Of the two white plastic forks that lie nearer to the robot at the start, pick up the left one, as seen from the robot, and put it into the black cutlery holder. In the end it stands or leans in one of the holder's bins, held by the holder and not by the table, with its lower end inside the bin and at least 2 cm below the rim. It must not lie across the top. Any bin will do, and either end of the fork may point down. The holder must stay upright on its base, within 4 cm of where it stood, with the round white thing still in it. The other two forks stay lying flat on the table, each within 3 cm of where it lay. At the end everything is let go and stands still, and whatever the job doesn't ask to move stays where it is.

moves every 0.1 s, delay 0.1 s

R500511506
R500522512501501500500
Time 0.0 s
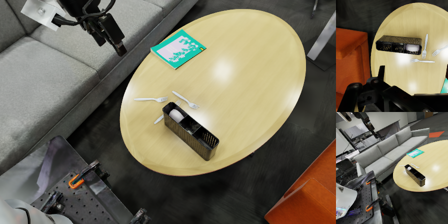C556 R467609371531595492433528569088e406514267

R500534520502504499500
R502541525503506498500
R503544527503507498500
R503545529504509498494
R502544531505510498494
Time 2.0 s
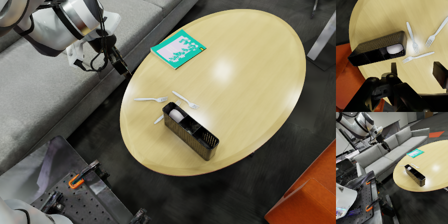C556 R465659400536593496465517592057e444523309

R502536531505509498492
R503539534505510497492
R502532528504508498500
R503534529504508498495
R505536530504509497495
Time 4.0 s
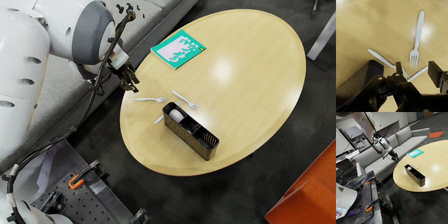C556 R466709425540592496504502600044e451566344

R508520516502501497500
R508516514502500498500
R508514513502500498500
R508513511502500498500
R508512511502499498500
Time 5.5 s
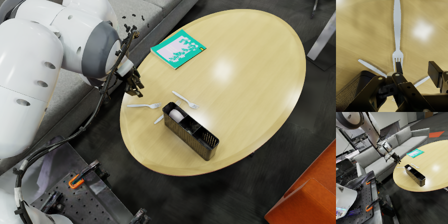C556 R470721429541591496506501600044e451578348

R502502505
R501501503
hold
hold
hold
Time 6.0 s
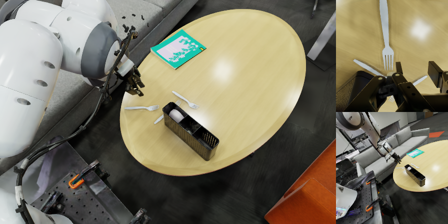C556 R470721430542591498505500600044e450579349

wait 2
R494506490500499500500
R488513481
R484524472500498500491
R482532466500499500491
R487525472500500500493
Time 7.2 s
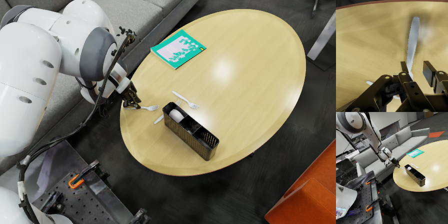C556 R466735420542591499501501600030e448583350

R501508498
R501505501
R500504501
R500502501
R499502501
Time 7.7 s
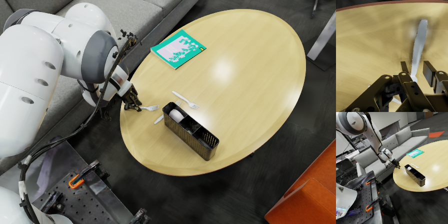C556 R466737419542591499501501600030e448585350

hold
hold
hold
hold
hold
hold
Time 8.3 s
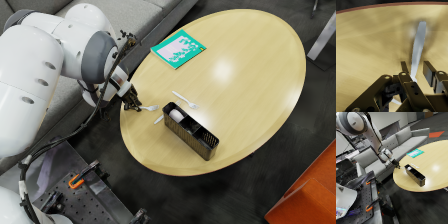C556 R466738420542591499501500600030e448586350

hold
R500499500500500500470
R500499500500500500470
R500499500500500500473
R500499500500500500483
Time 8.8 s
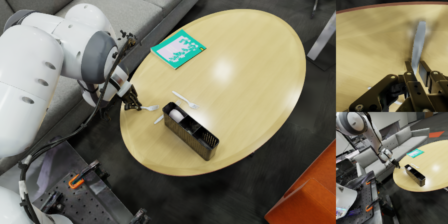C556 R466738420542591499501500600013e448586350

R500497500500500500490
R500495500500500500490
R500488500500500500490
R500481499
R500473499
R499466497
R498471493
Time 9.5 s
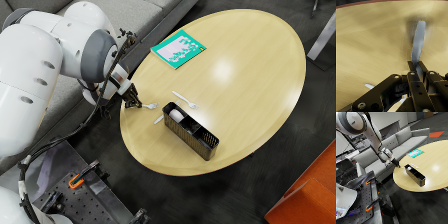C556 R467735422542591501501499600009e448584350

R497477490
R496485488
R496490487497501501490
R496492487497501501490
R497491488497501501490
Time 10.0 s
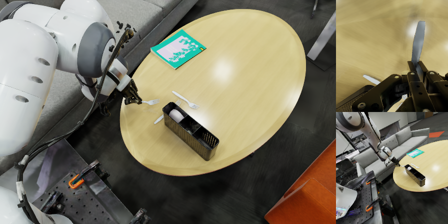C556 R467731422543590502501498600009e448580349

R497491490
R498492493
R500495495
R501498497
R501500498
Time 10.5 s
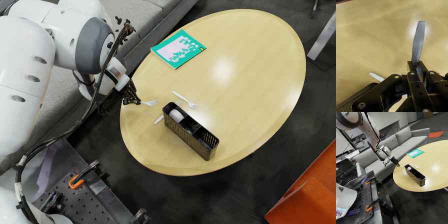C556 R466728420542591500502499600010e448577349

R501502500
R500502501
R500502502
R500502502
R500502502
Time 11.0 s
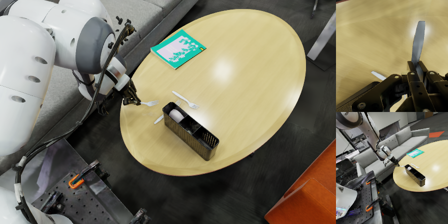C556 R466728419542591499502501600010e448576348

R500502502
R500502502
R500502502
R500502502
R501490502
R501478502
R504458499503503504490
R506441496504505509490
R510432488506508514490
R513430482509510519490
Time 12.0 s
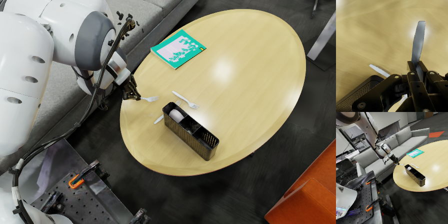C556 R467719421538592499506499600010e451571346

R517435474510511522490
R519440469511511523490
R521446465511512523490
R523451464511512522490
R525456462511512522490
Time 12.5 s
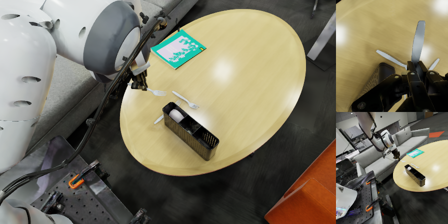C556 R477698416513599506523491597010e466553329

R527460462511512522490
R528466463511512520490
R528471466511511519490
R521478473509509514490
R521482475509509514490
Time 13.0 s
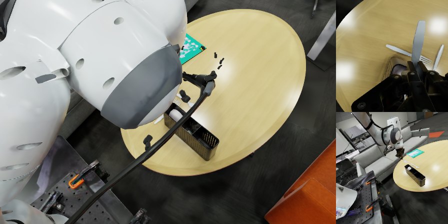C556 R490686403487598517540489591010e481547307

R521485477509510515490
R518489481508508514490
R523492478508509515490
R525494476508510516490
R521495480507509515490
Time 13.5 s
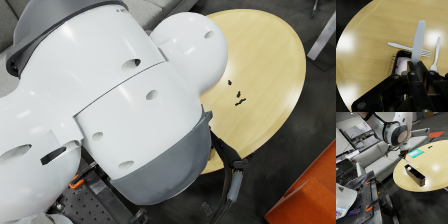C556 R500680394473592528552489585010e490548289

R525497479507509516490
R528498479507509517490
R526499484507508515490
R530502484507509516490
R531505483508510517490
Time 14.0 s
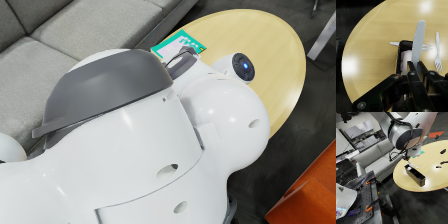C556 R511678384461583539562493578010e496555272

R526506487507509515490
R527511486506508513490
R528515485505507512490
R526524486503505509490
R525532486502504506490
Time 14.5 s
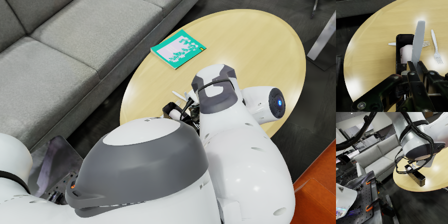C556 R521680377452573549570498571010e500565261

R520543489500502503490
R515549491
R512554493
R511557493
R510548495
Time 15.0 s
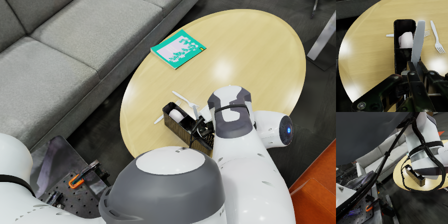C556 R526693372450569553572498570010e503575260

R511545495497500500490
R512543495497500499490
R511538494496500499490
R509533494496500499490
R507526495496500499490
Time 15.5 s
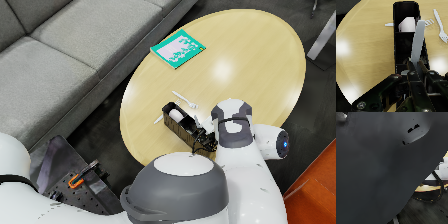C556 R528705371450568553572498569010e505584262

R506522495496500499490
R505517495496499499514
R505515495496499499514
R504511495496499499514
R504508494495499499507
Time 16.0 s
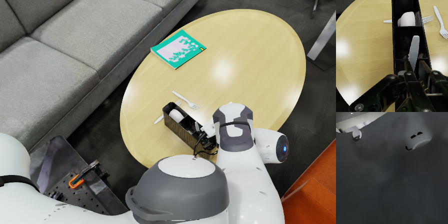C556 R529708371450568554572498569021e505587263

R507496490495499499500
R509485487495499499500
R511469484495499499540
R512456482495499499540
R509451481495500500540
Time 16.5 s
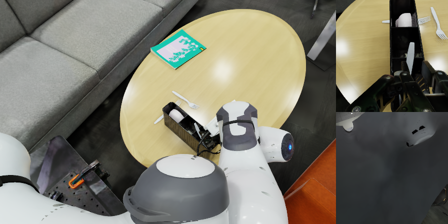C556 R532703370451568554572497570031e504585262

R503452481494500500540
R498468484494501501540
R494484486494501501534
R492496489494501501525
R492502491494501501517
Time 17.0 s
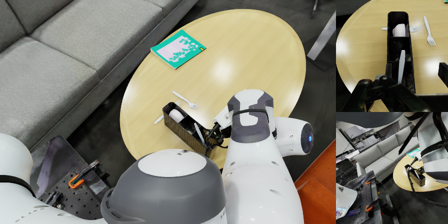C556 R536689368451568554571495571075e502575259

R494503491494502501508
R496503491494502501500
R498503491495502501500
R500502492496501500500
R500502495497501499500
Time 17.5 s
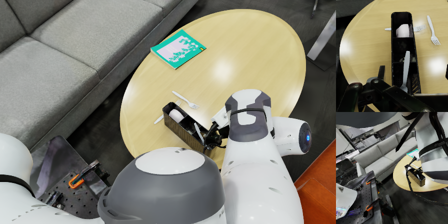C556 R534689367450569552572499570088e502574259

R500502498
R500502500
R501502502
R502502503
R502502503
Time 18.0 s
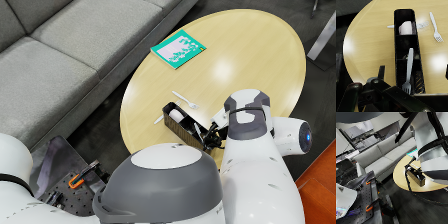C556 R534689365450570551572500570088e502572259

R502502503
R501502502
R501501502
hold
hold
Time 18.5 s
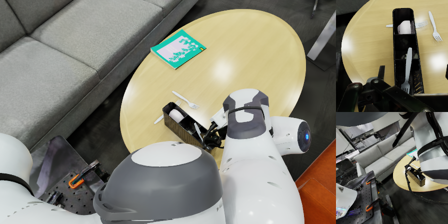C556 R534690365451571551572500569088e502572259

hold
hold
hold
hold
hold
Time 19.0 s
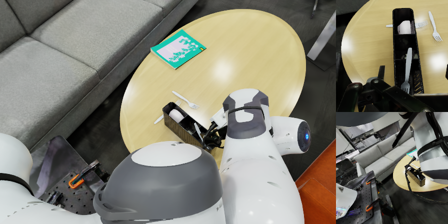C556 R534690365451571551572500569088e502572259

hold
hold
hold
hold
hold
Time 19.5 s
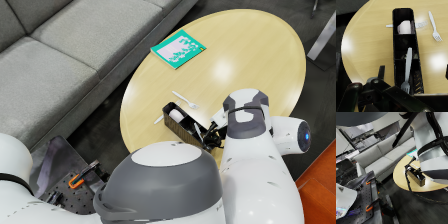C556 R534690365451571551572500569088e502572259

done
